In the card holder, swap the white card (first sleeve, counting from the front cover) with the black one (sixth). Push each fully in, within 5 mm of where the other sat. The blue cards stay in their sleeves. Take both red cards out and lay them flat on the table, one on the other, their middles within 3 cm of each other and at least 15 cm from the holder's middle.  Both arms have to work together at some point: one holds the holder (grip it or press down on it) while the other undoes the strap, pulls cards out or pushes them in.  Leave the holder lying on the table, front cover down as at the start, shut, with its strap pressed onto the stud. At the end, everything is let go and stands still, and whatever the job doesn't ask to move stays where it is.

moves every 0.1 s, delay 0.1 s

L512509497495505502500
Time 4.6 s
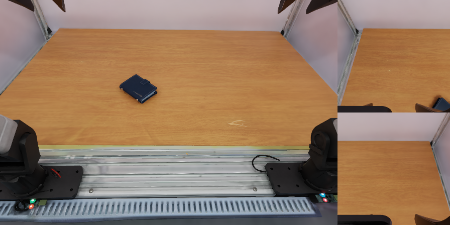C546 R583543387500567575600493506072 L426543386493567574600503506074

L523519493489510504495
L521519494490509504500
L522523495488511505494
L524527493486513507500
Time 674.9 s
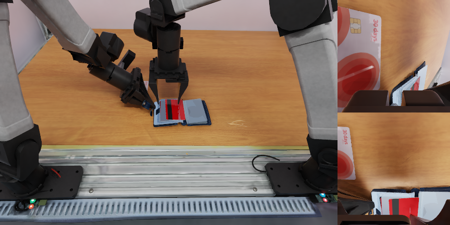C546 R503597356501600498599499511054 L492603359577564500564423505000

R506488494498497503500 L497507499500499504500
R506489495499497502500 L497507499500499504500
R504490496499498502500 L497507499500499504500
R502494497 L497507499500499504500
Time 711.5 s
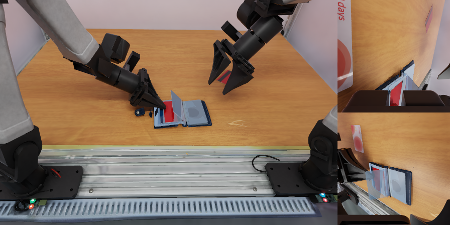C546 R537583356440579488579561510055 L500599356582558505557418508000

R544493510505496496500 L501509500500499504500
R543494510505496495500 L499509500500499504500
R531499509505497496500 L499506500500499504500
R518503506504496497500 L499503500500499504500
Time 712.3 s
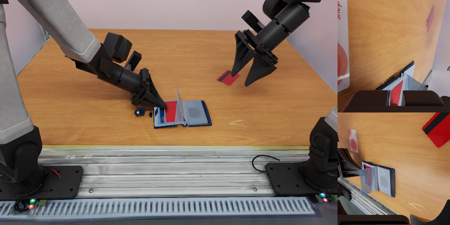C546 R551579359442581491580558515055 L501599356581559505558419509000

R506503501 L508486501501500506500
R504503501 L512483502502500507500
R502503501 L516480503503501507500
R501502500 L519477506504500506500
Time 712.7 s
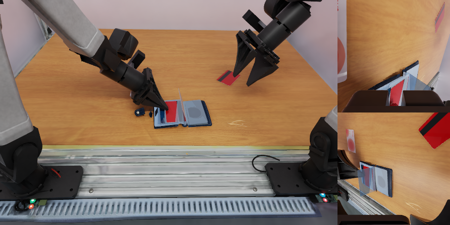C546 R552579360444583492581556517055 L502599354573568502567427513000

L522475510505499506500
R500502500 L525473513505499506500
R499502500 L527471516505499506500
L528473517505498506500
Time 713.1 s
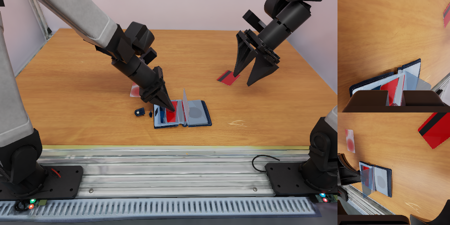C546 R552580360445583491581556516055 L507598353564577500576437512000

L527482515504498506500
L525491512502498507500
L524495511502498507500
L525494512502497506500
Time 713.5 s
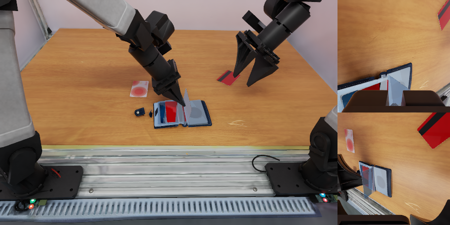C546 R552580360445583491581556516055 L514596355555584500583446510000

L525497512502498506500
L525502512502498506500
L520504511502498503500
L514503509
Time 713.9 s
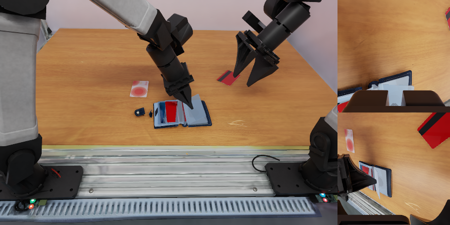C546 R552580360445583491581556516055 L520600356545589500589455510000

L506490508501498497500
L503483507501498496500
L502480507501498495500
L502480507501498495500
L501477506502499495500
L500474505502499495500
L498472505502499494500
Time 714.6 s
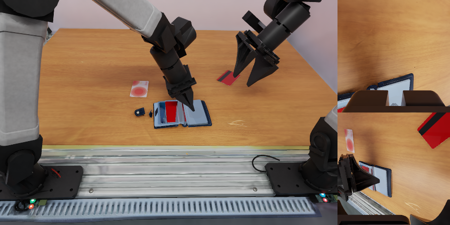C546 R552580360445583491581556516055 L521602356543590500590457510000

L498470506502498493500
L497468506502499493500
L498470505502499493500
L500473504501499494500
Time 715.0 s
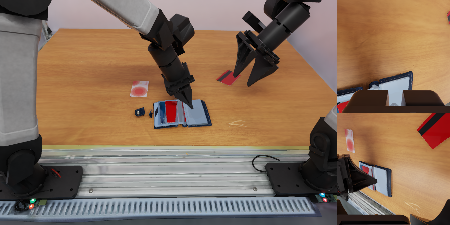C546 R552580360445583491581556516055 L520599356544590501589456511000

L501476503501500494500
L501477503501500494500
L502477504501500493500
L502477504501500493500
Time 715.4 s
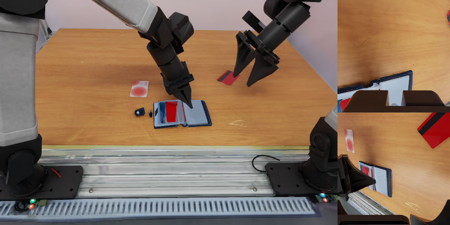C546 R552580360445583491581556516055 L519598356544590501589456511000

L502480503501500494500
L501488501501500496500
L501496499
hold
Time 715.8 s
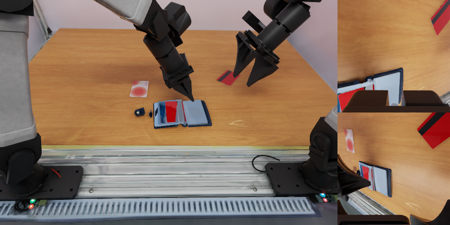C546 R552580360445583491581556516055 L520593357549587502587451511000

hold
hold
hold
L486495501500501496500
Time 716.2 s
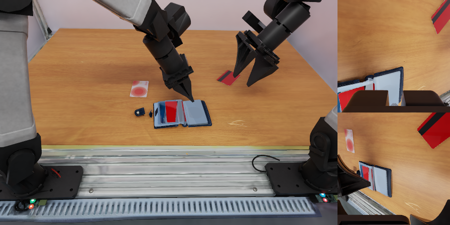C546 R552580360445583491581556516055 L520593357549587502587451511000

L472490500501502491500
L475490500501502492500
R486502498500501496500 L477487499502504490500
R471504496500501492500 L477487497502506489500
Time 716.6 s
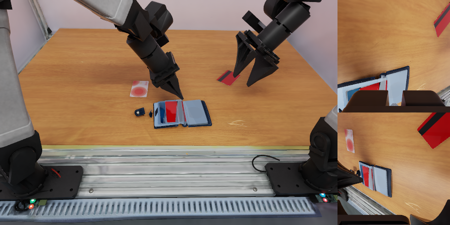C546 R552580360445583491581556516055 L512591358555584503583445512000

R469505495500502491500 L476489493500506490500
R468505493500504488500 L474494498501505490500
R468506495501506486500 L473499499502505490500
R473506496502506487500 L475503498501505492500
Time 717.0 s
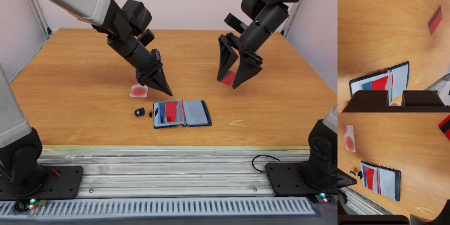C546 R540581358451587489585550517055 L503588358564577503577437511000

R471505498503507487500 L473504498501504492500
R468505502503507486500 L472503498502505491500
R470504504504506487500 L475502499503504492500
R470509506504506487500 L472502500504504491500
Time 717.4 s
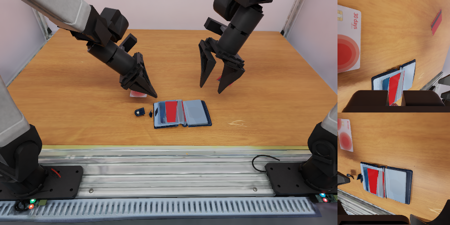C546 R529583354462592490591539516055 L492590358569572502571431512000

R472513507504506487500 L469503500504505490500
R479511508504505490500 L475502500503504492500
R480511507505504491500 L489501498503505495500
R479509508505503491500 L499501495501505498500
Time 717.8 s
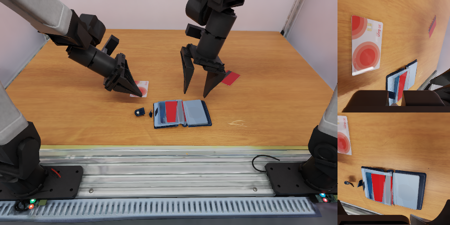C546 R520586353473596490595528514055 L482591360575566505565425510000

R477509507505502491500 L501502494500504499500
R485506505504502494500 L501503495499503500500
R490505504503502494500 L501503496
R491504505503502494500 L501503496
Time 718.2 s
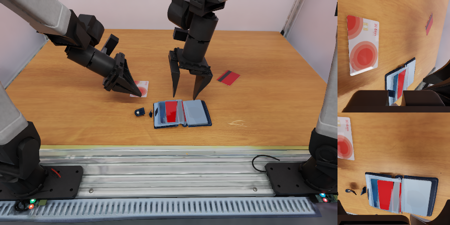C546 R514589353480598492597521514055 L482590359576564504564423507000

R489505505504501495500 L501503497
R490505503503500495500 L501503499
R492504503503501496500 L500503499
R492503504503501496500 L500503500
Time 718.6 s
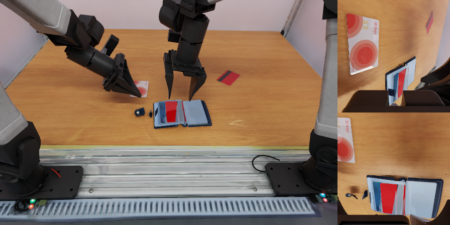C546 R511590354483598493598517514055 L482590359576564504564424506000

R492503503503500496500
R492503503503500496500
R495502503503500497500
R498501503502500498500
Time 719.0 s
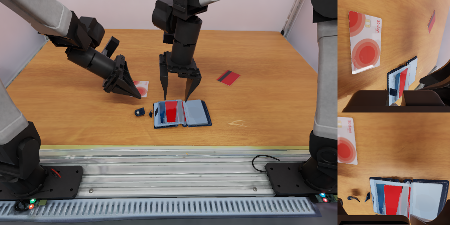C546 R508591353486599494598514514055 L482591358576565502564424507000

R499500504
R499500504
R499500503
R500500503
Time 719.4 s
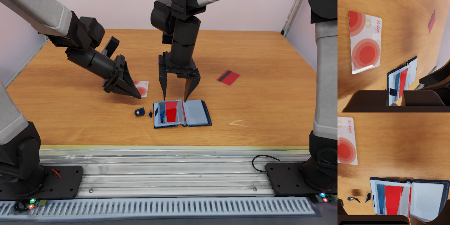C546 R508592354487599494598514514055 L482591358576565502564424507000

R500500502
hold
hold
hold
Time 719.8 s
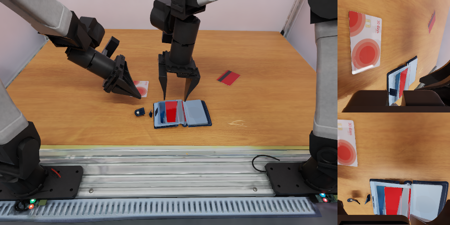C546 R508591354488599495598513514055 L482591358576565502564424507000

hold
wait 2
R499505500500500497500
R498510500501500494500
R498510500501500494500
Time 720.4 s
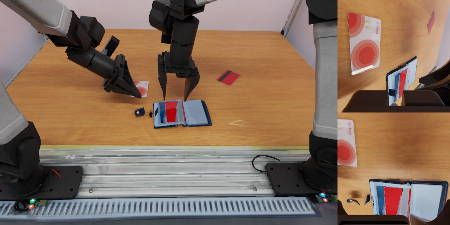C546 R507592354490599495598511514055 L482591359576565503564424507000

R499509500501501494500
R499507501501501495500
R499507502501501495500
R499507501501501496500
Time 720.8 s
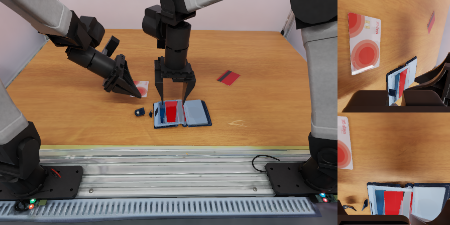C546 R506595354496600496599505514055 L482591359576565503564424507000

R500507501501501497500
R501507501
R501507501
R501505500
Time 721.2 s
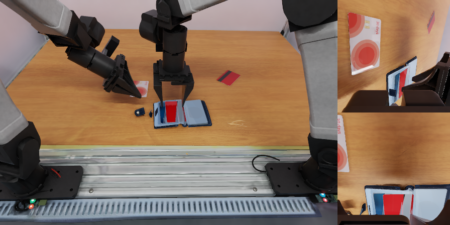C546 R506597354499600496599501514055 L482591359576565503564424507000

R501504500
R501504500
R501503500
R501503500
R501503500
R501503499
R502503499
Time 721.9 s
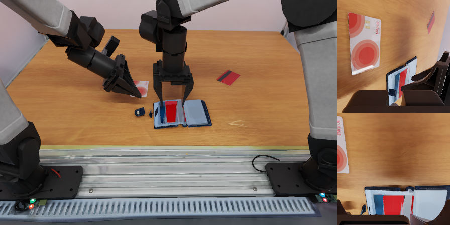C546 R506597354499600497599501514055 L482591359576565503564424507000

R502503498
R503503498
R503503498
R502502498
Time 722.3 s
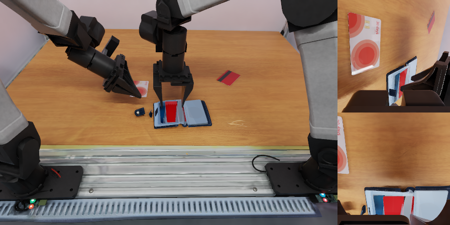C546 R506598354499600497599501514055 L482591359576565503564424507000

hold
hold
hold
R500503500
R501506499499500499500
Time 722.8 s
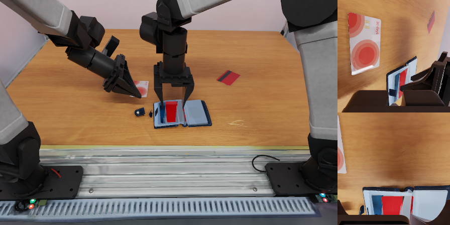C546 R507598354500600497599501514055 L482591359576565503564424507000

R501505499
R501506498498500498500
R501506498
R500504499
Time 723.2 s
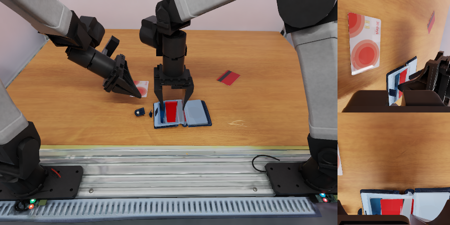C546 R507600354501600496599500514055 L482591359576565503564424507000

R500502499
hold
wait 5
R500501499499500499496
hold
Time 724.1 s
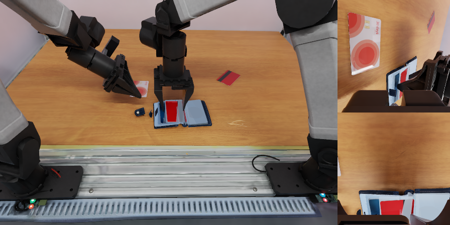C546 R507601354501600495599499514055 L482591359576565503564424507000

hold
hold
hold
hold
hold
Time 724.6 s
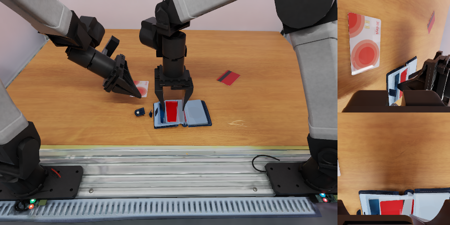C546 R507601353502600495599499513052 L482591359576565503564424507000

hold
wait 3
R500501500500499500495
R500501500500499500495
R500501500500499500492
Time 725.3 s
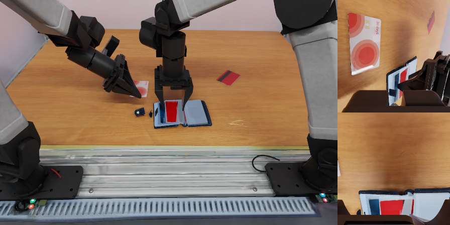C546 R507601353502600495599499513050 L482591359576565503564424507000

hold
hold
hold
R499501500500500500505
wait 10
R500498500501499508500
R500495501502500516500
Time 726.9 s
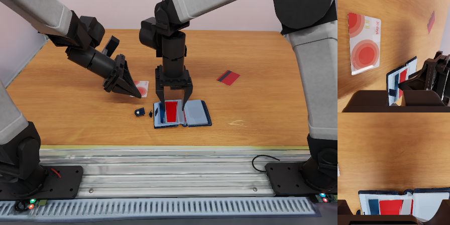C546 R507601353502600495599499513047 L482591359576565503564424507000

R501493500501500522500
R500491498498499524500
R499491498497499524500
R499490498497499524500
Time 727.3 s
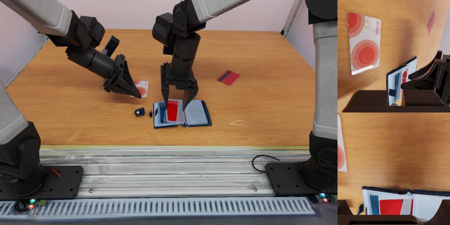C546 R508600354483598496597518514047 L482591359576565503564424507000

R498489498498499524500
R498488497498499525500
R498487497498499525500
R498487497499499525500
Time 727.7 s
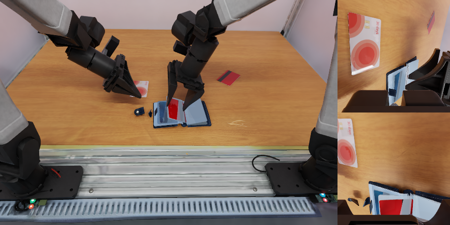C546 R508599354459591494590541511047 L482591359576565503564424507000

R500487498500498524500
R501486497500498524500
R502487496500497517500
R501488496501497509500
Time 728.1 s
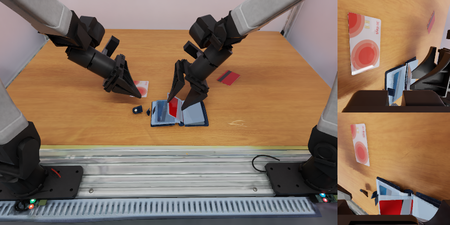C546 R508599354438578493578562508047 L482591359576565503564424507000

R501490496502497505500
R500490496502498504500
R500490496502498504500
R501490497502498503500
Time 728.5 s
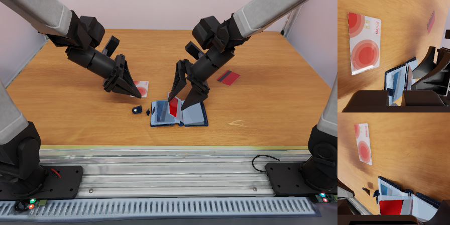C546 R508598354436576492576565508047 L482591359576565503564424507000

R501490497502498503500
R501491498502499503500
R500491500503499502500
R499492503503500501500
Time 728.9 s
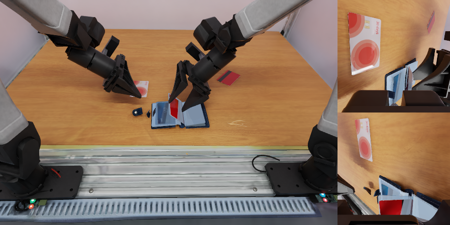C546 R508598353435575491575566509047 L482591359576565503564424507000

R498494504
R499496504
R499498503
R499498503
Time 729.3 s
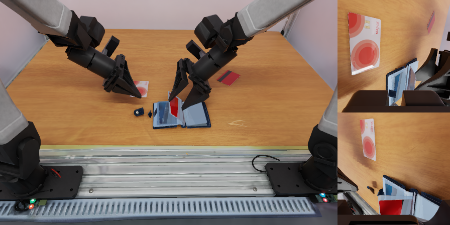C546 R508597353434574491574567511047 L482591359576565503564424507000

R499499503
R499499503
R499499503
R499499503
R499499503
R499499503
R499499503
R499499503
R499499502
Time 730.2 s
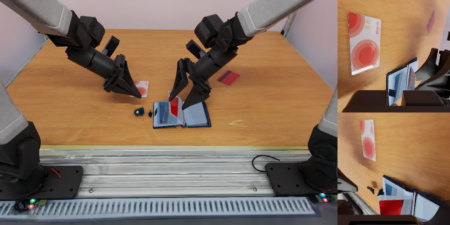C546 R508597353434575492574566511047 L482591359576565503564424507000

hold
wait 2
R501498500499500502500
R502497500499500504500
R504496500499500505500
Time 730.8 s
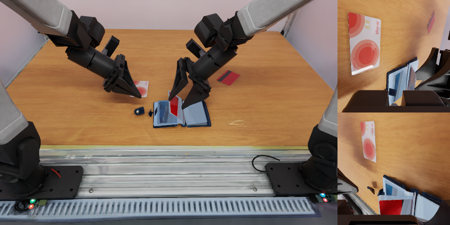C546 R508596353434575493574566511047 L482591359576565503564424507000

R505495498499499506500
R506497497499499505500
R505500495498499504500
R505503493497499503500
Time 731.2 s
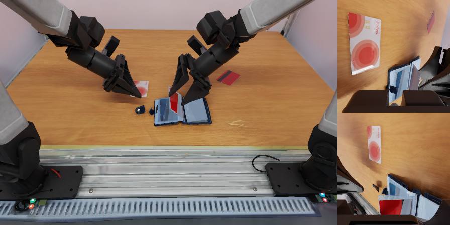C546 R508594355431572494572569512047 L482591359576565503564424507000

R505504492497499502500
R506505492497499501500
R506505492497499501500
R505504493
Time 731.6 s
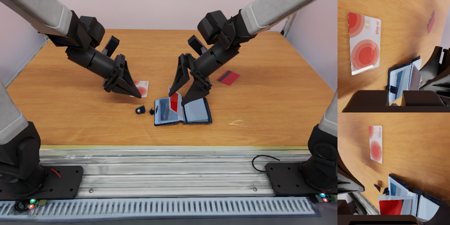C546 R508594355430572493571570512047 L482591359576565503564424507000

R503503495
R501501497
hold
hold
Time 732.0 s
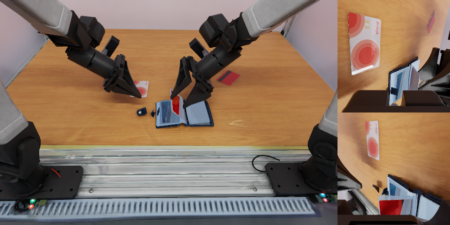C546 R509595353430571492570570511047 L482591359576565503564424507000

hold
hold
L511503498500500498500
L522507497500501497500
L530511492498501496500
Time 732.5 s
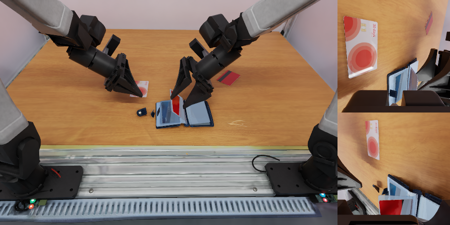C546 R509595353430571491570571511047 L484591360577563505563423503000

L530517485493500497500
L524517485492499499500
L519517487491498501500
L516516491493497502500
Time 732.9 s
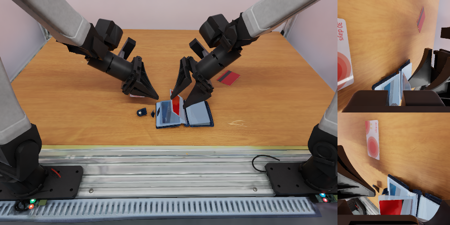C546 R509595353430571491570571511047 L495593359581559503559419500000

L513516492494497503500
L509514493495497503500
L503514494496497503500
L500514495497498502500
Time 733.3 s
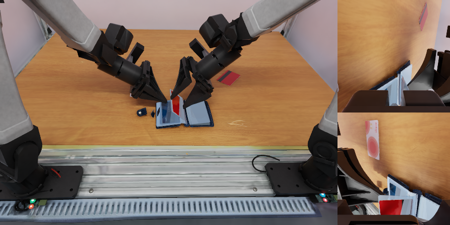C546 R509595353430571491570571511047 L501595358581559502559419502000

L498515495497498502500
L497516493497499503500
L497516493497499503500
L497515493497499502500
